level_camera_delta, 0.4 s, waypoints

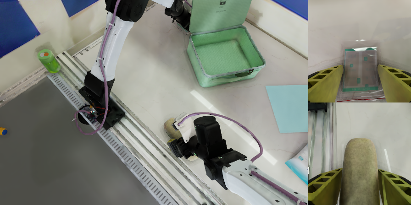R 98 672 190, -38 78 50, 80 0 59, 63. L 169 679 742, 48 80 37, 61 0 -79, 69. Camera 692, 1 90 43, 100 -1 0

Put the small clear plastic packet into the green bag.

R500500500500500500496 L379430426476507518495
